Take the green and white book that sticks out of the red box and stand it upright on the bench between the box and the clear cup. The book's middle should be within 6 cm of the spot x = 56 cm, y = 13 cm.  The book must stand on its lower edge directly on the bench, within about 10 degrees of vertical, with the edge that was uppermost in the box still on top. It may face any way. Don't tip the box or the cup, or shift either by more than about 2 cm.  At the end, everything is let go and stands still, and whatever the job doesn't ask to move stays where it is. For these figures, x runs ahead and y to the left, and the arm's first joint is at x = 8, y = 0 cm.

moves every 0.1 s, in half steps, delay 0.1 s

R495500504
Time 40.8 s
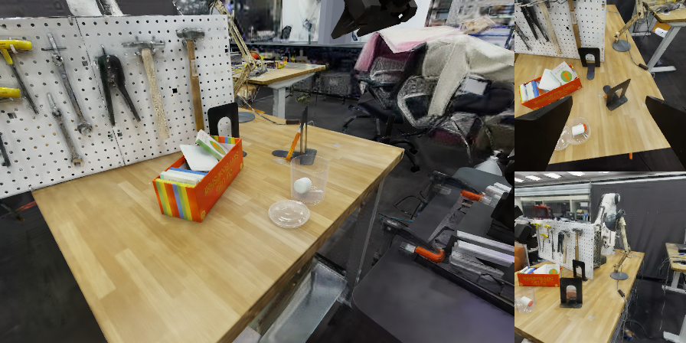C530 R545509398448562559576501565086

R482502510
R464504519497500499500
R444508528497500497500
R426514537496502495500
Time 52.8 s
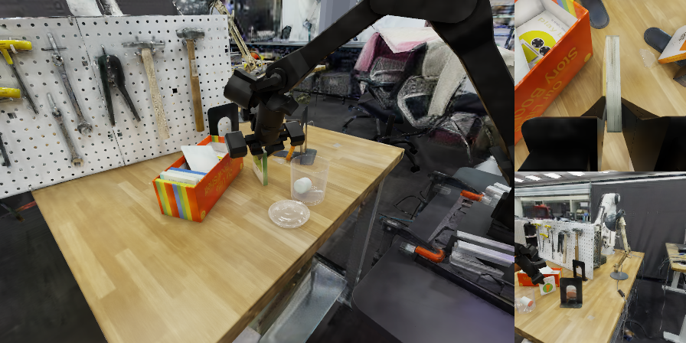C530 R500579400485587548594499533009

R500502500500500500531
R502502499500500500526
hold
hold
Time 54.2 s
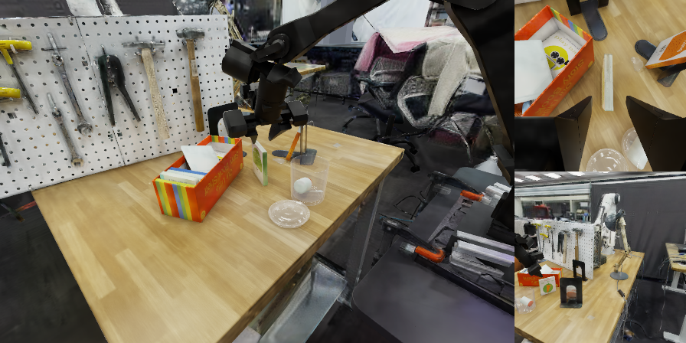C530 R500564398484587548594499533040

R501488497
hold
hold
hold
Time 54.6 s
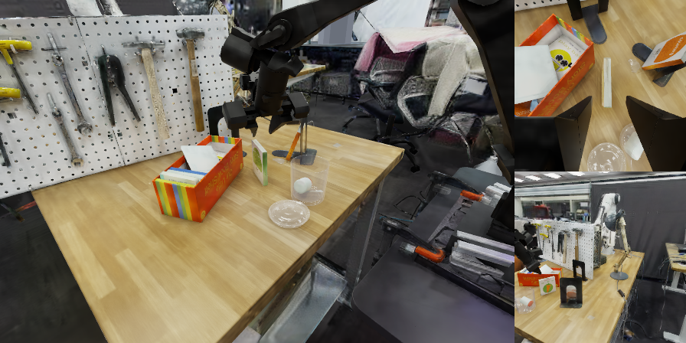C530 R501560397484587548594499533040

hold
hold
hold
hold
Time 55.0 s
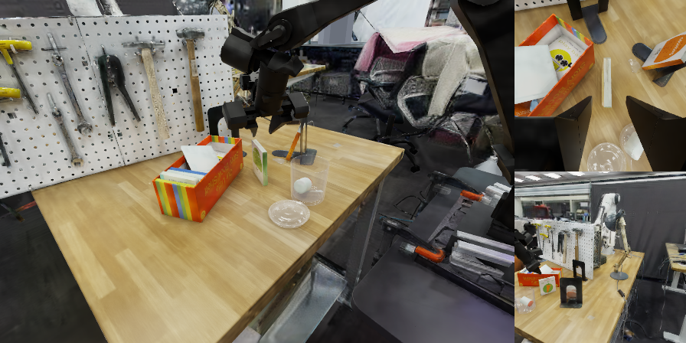C530 R501560397484587548594499533040

hold
hold
hold
hold
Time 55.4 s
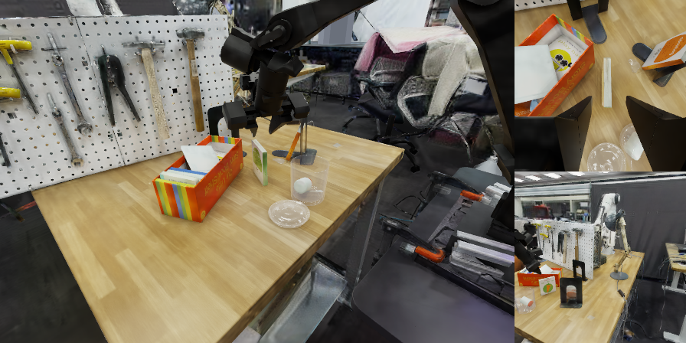C530 R501560397484587548594499533040

hold
hold
hold
hold
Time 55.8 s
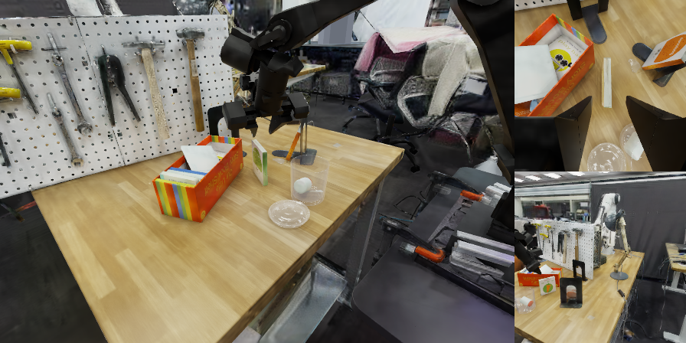C530 R501560397484587548594499533040

done
